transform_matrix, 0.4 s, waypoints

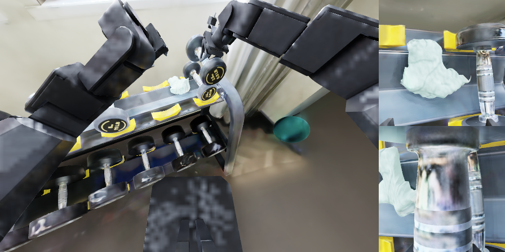R 713 -53 180, 28 42 -86, 33 -89 -33, 32. L 628 130 227, 68 -19 -71, 27 -84 48, 57. Base. Camera 215 25 434, 51 -2 -86, -2 -100 1
right matrix: 0.903 0.326 0.280 0.713 0.190 -0.888 0.420 -0.053 0.385 -0.326 -0.863 0.180; gripper: 0.032
left matrix: 0.685 0.272 0.675 0.628 0.517 -0.835 -0.188 0.130 0.513 0.478 -0.713 0.227; gripper: 0.057
base: 0.000 0.000 0.000

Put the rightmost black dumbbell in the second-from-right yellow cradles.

right matrix: 0.895 0.346 0.282 0.699 0.212 -0.886 0.413 -0.005 0.392 -0.310 -0.866 0.183; gripper: 0.000
left matrix: 0.665 0.277 0.694 0.608 0.537 -0.822 -0.187 0.173 0.519 0.497 -0.695 0.235; gripper: 0.058
base: 0.000 0.000 0.002
